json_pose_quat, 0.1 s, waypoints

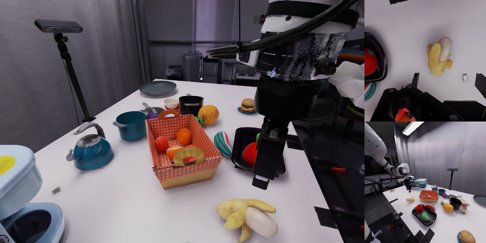R 421 210 174, 0 0 -100, 18 98 0, 88. Camera 478 478 401, 29 -83 -48, -95 -32 -1
{"arm": {"position": [0.421, 0.210, 0.174], "rotation": [0.001, -0.090, -0.996, 0.001], "gripper": 0.088}}

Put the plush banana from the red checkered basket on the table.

{"done": true}
